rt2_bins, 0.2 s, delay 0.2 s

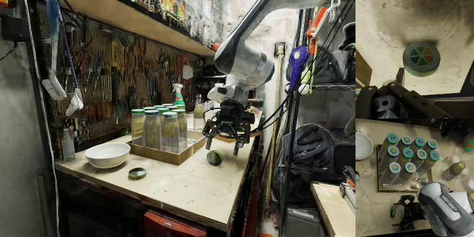R 439 -30 49, 8 55 -83, -99 17 2, 88. Camera 311 492 262, 46 -87 -19, -88 -47 -1

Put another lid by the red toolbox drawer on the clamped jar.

0 128 128 123 138 126 129 0
